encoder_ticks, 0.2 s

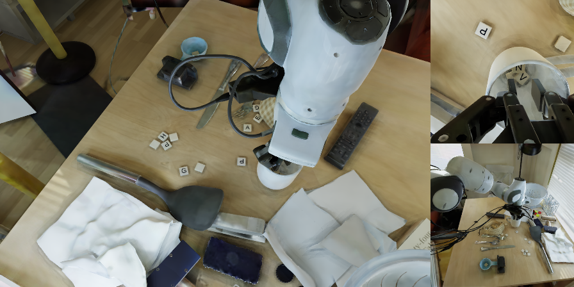R joints 9 51 1 -78 -2 130 -12, 723 127 77, 0 0 -100, -42 91 0, 25. Camera 961 -1 596, -47 0 -88, 0 100 0
2153,2630,2057,1156,2023,3527,1908,25

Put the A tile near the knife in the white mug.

2137,2567,2077,1134,2013,3480,1769,24
